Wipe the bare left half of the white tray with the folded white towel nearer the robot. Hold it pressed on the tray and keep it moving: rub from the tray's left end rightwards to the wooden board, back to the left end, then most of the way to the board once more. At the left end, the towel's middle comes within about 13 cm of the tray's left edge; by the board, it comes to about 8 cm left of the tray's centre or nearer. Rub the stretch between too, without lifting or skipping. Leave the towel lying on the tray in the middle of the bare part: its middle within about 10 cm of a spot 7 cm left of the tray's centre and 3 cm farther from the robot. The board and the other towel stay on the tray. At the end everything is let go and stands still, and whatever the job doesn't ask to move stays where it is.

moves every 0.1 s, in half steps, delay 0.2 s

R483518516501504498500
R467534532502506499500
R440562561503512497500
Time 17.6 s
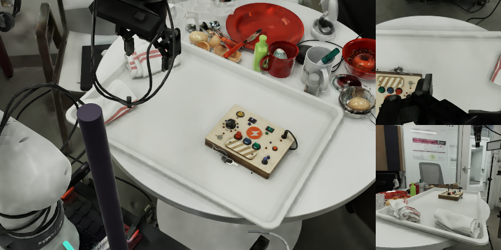C549 R482674442493599490415499553083e419574354

R421584580505516497500
R412600590505520495500
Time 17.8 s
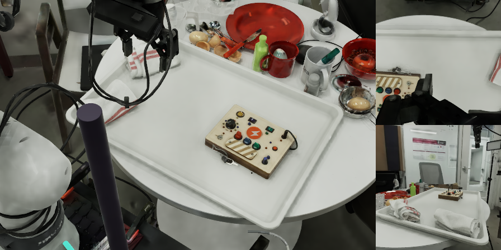C549 R479677445494599491416500554083e419573355

R409606592505520495500
R414610589505522497500
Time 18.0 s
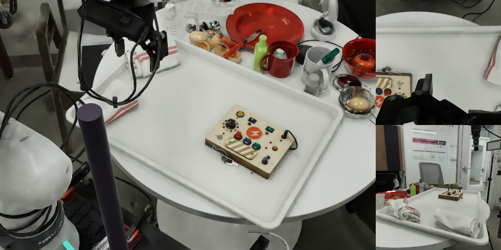C549 R472684451495600493418500557083e421573359

R417612587505522497500
R422616585505524497500
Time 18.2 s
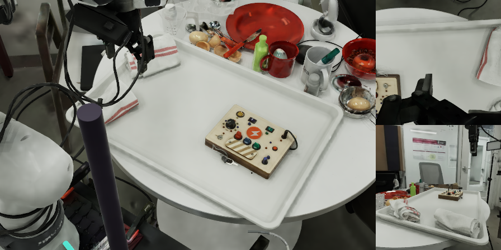C549 R465691458496600494420501560083e423572364

R422620583505524497500
R427628580505522497500
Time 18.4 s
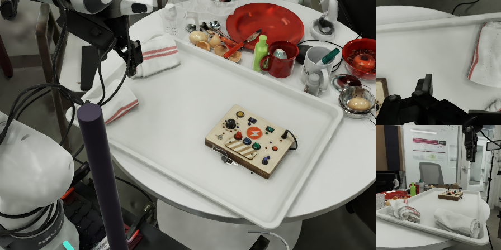C549 R457702465498600496424501565083e426572373

R432632577505522497500
R447622567505518497500
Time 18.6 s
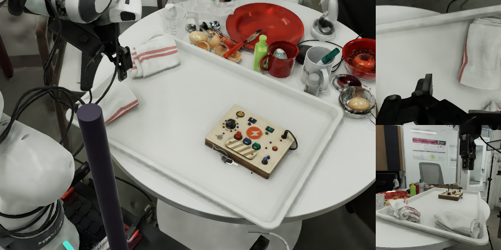C549 R453708469498600497427501568083e429572380

R457608559504516499500
R473578547502514499500
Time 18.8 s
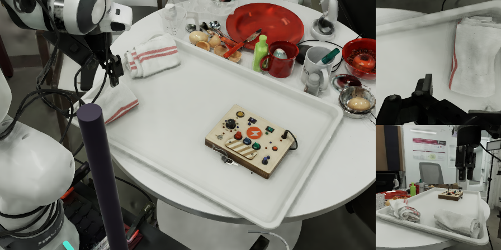C549 R447720474499600499431500572083e433575391

R484554537502510499500
R494528530502508499500
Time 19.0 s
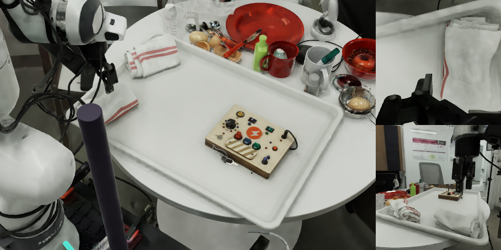C549 R445725476499600499432500573083e436576396

R503510521
R506500516
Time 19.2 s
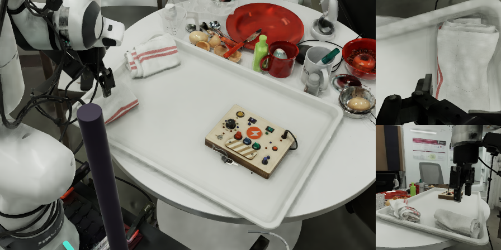C549 R443729477499600499433500575083e437578400

R507496514
R507496512
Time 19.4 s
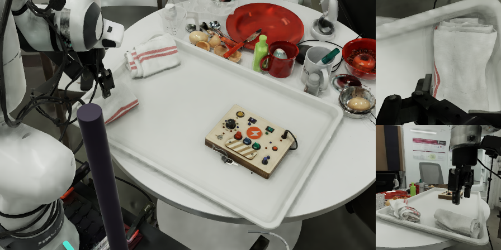C549 R443729478499600499434500575083e438578401

R506498510
R504498507
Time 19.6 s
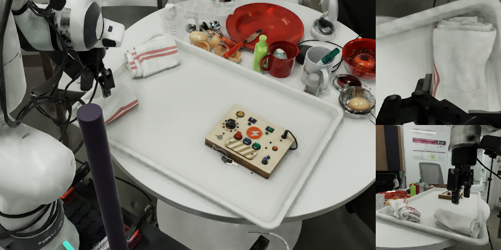C549 R444729479499600499434500575083e438578401

R503500505
hold
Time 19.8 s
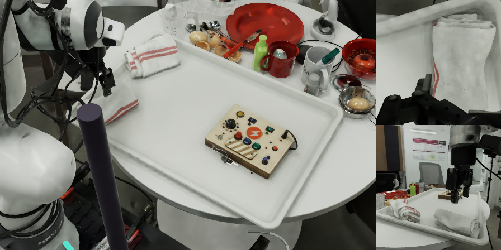C549 R444729479500600500435500576083e438578401

hold
hold
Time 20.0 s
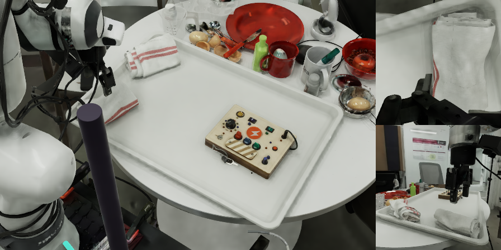C549 R444729479500600500435500576083e438578401

hold
hold
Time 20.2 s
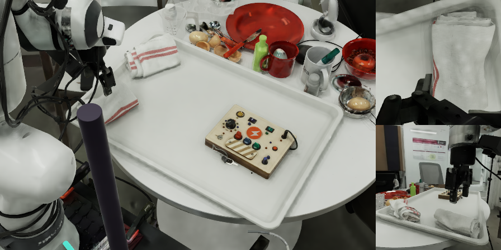C549 R444729479500600500435500576083e438579401

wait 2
R505526505
R508546508
R510560509
R506550508
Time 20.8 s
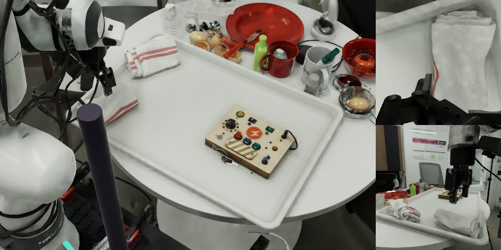C549 R445731480500600500435500576083e439580404

R504546507
R502538509
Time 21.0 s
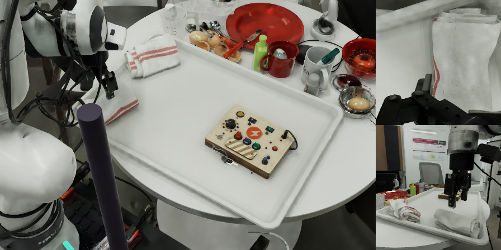C549 R445735480500600500435500576083e441581407

R500532506
R498528506
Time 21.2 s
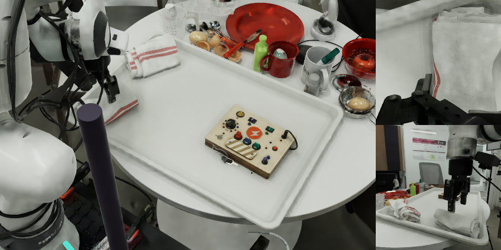C549 R446739480500600500435500576083e442584410

R499524504
R499522504
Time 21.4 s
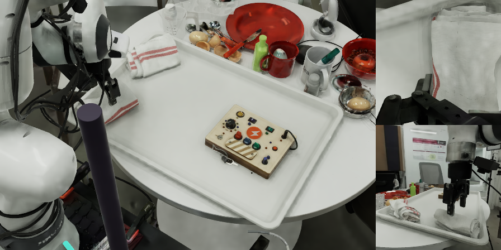C549 R446741481500600500435500576083e443585412

R501520504
R501520502
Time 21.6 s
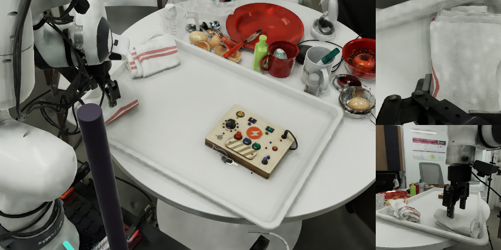C549 R446742481500600500435500576083e443586413

R501518502
R499512502500498500460
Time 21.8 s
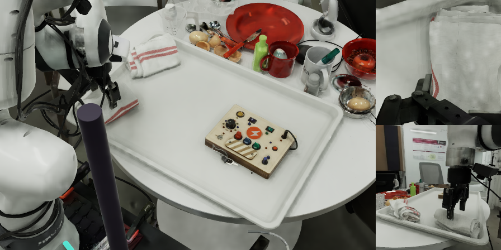C549 R446744481500600500435500576083e443587415

R499506502500498500460
R499500502500500500460
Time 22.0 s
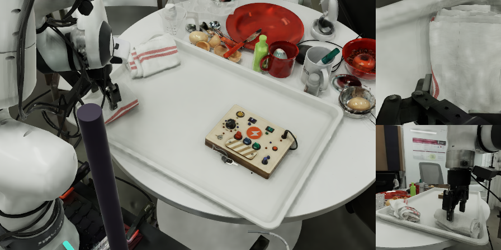C549 R446745481500600500434500576082e443587415

R501498502500500500460
R500498500500500500460
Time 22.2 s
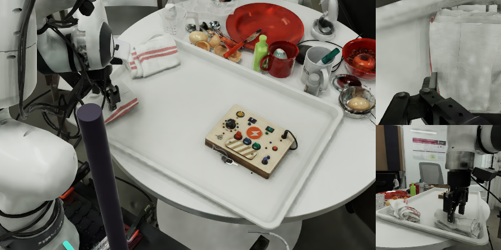C549 R446745481500600500434500575060e443588416

R501500496500500500460
R501504490498500501460
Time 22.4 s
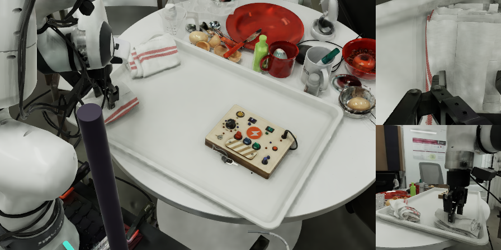C549 R446744482500600501434499575047e443587416

R502506486498500501461
R500508485496500501470
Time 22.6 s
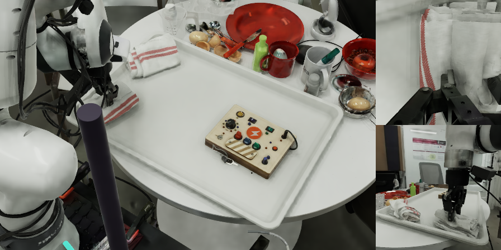C549 R446744483500600501434499575028e443587415

R500508485496500501474
R500508485496500501474
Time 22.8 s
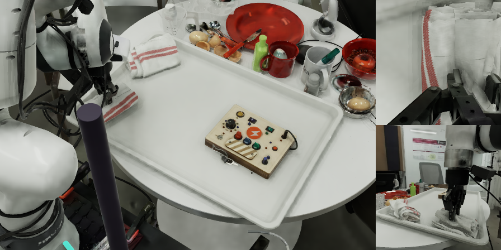C549 R446744483500600501434499575026e443587415

R500508485496500501474
R500508485
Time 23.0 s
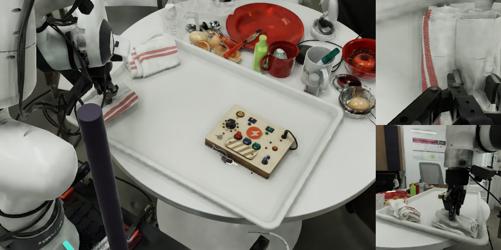C549 R446744483500600501434499575025e443587415

R500508485
R500508485
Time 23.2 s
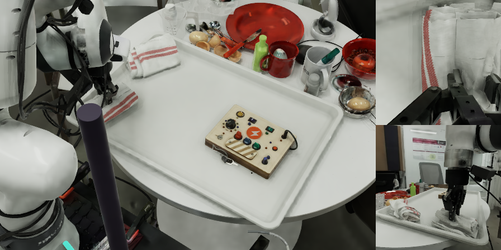C549 R446744482500600501434499575025e443587416

R500508485
R499506487
R499506487
R499506487
R499506487
R499506487
R499504487
R499504489
R499504489
R499504489
R499504489
R499504489
R499504489
R498504491
R498504491
R498504491
R498504491
R498504491
R498504491
R498504491
R498504491
R498504491
R498504491
R520510487498498501490
R540516484498494501490
R568516479498490501490
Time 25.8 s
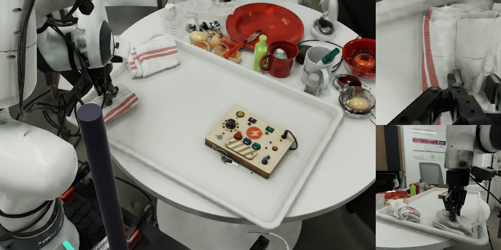C549 R446745482500600500434500575025e444587416

R592516475498488499490
R587516476498490501490
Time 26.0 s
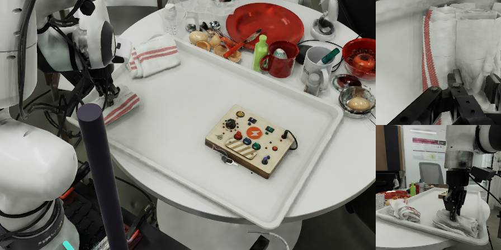C549 R449745482500600500433500574025e445587415

R594518475498488501490
R598518474498486501490
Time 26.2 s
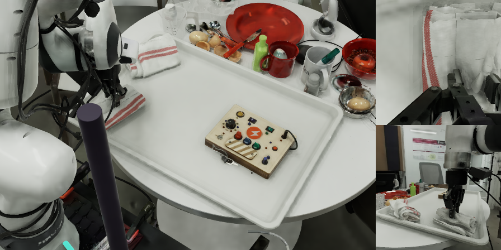C549 R456745480500600500431500573025e447587414

R595518476498486501490
R599518477498484501490
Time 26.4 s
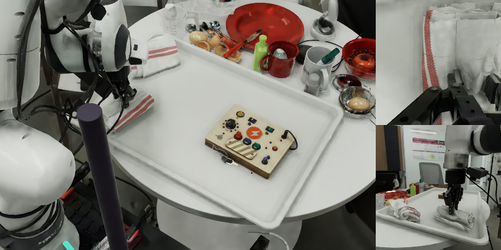C549 R461745479500600500430500571025e449587413

R603518480498484501490
R597518485499484502490
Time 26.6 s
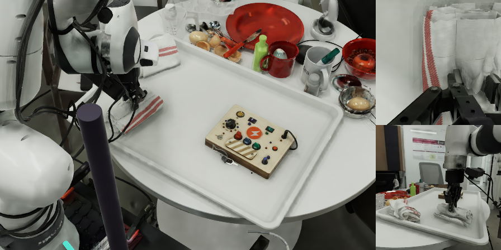C549 R467745477500600500428500570025e452588412

R599518487499484502490
R601518488498484501490
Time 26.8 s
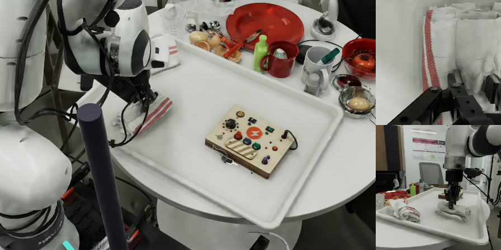C549 R474745475500600500426500567025e455588411

R596518488498484501490
R598518489498484501490
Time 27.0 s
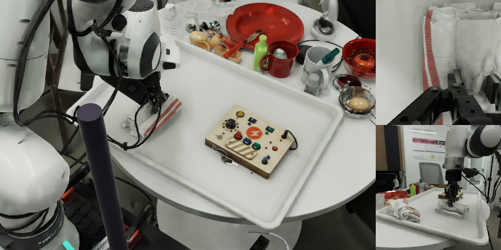C549 R483744473501600500424500564025e458588409

R602518490498484501490
R598518491499484502490
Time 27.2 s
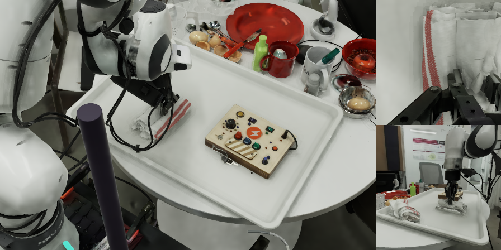C549 R487744472501600500422500563025e460589408

R598518491499484502490
R598518491499486502490
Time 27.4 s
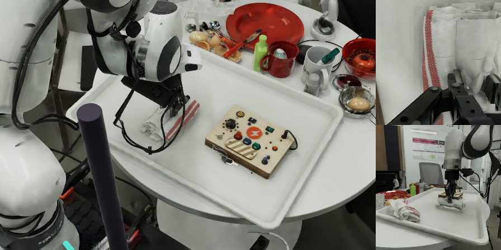C549 R494744471501600500420501560025e463590407

R582518495499488502490
R566516499499490504490
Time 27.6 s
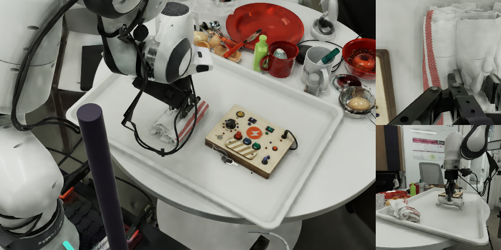C549 R500744470501600500418501558025e465590406

R523516508499492504490
R488514515499494502490
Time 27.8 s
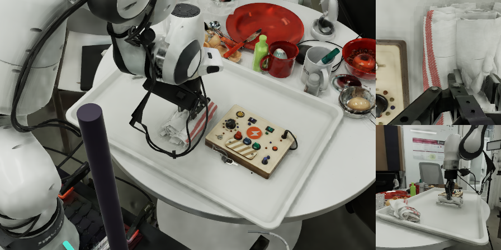C549 R505744469501600500417501556025e467591405

R451512522
R422512529
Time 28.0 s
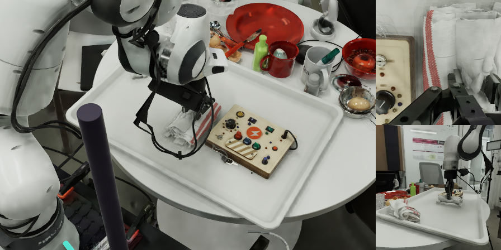C549 R506745468501600499417501556025e468591405

R418512528
R400512525
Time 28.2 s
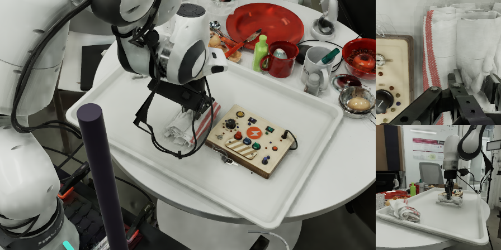C549 R504744470501600499416501555025e467591406

R391512521
R394512517
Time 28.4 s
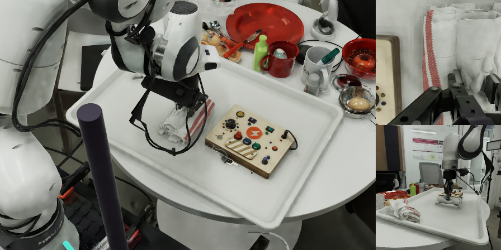C549 R498744472501600499416501554025e465591407

R388512516
R386512515
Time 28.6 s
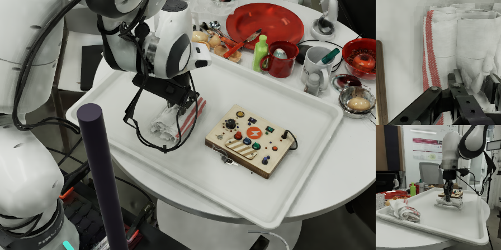C549 R493744474501600499416501554025e463590408

R393512513
R391512514
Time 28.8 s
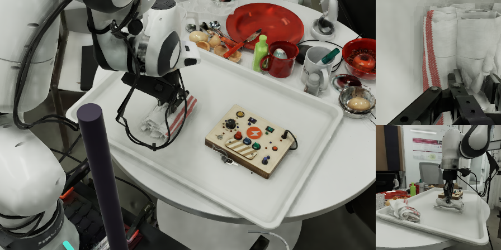C549 R486744475501600499416501554024e460590409

R389512514
R395512513
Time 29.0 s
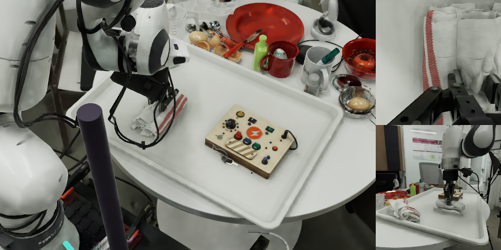C549 R480744476501600499416501554025e458589411

R391512512
R389512514
